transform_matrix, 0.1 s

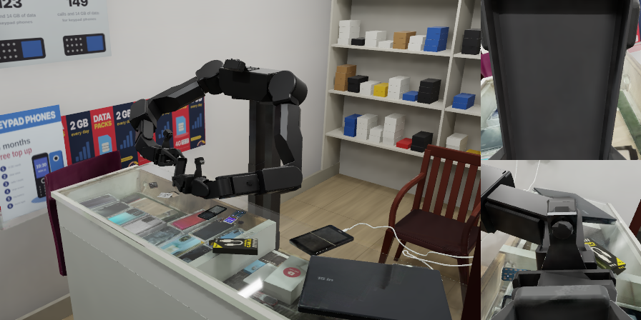R 512 -12 166, -1 100 0, 97 1 25, 47. L 531 0 102, 1 -100 0, -96 -1 -27, 47. Base. Camera 1608 1239 772, -71 -61 -34, -65 76 0
right matrix: -0.250 0.968 -0.006 0.512 -0.003 0.006 1.000 -0.012 0.968 0.250 0.001 0.166; gripper: 0.047
left matrix: -0.268 -0.963 0.006 0.531 0.000 -0.006 -1.000 0.000 0.963 -0.268 0.001 0.102; gripper: 0.047
base: 0.000 0.000 0.000

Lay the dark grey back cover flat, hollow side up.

right gripper: 0.010
left gripper: 0.001
